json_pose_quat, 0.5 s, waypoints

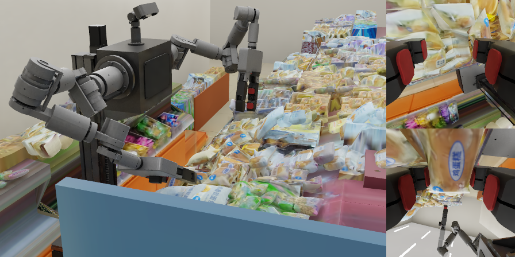R 274 -222 106, 19 82 -54, -98 11 -18, 95. L 370 410 206, 0 -26 -97, -26 -93 25, 106. Camera 853 -1681 880, -32 88 -34, 94 34 0
{"right": {"position": [0.274, -0.222, 0.106], "rotation": [0.406, -0.616, 0.623, 0.260], "gripper": 0.095}, "left": {"position": [0.370, 0.410, 0.206], "rotation": [0.130, 0.983, -0.132, 0.016], "gripper": 0.106}}

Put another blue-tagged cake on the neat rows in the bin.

{"right": {"position": [0.270, -0.237, 0.156], "rotation": [0.402, -0.634, 0.610, 0.253], "gripper": 0.106}}
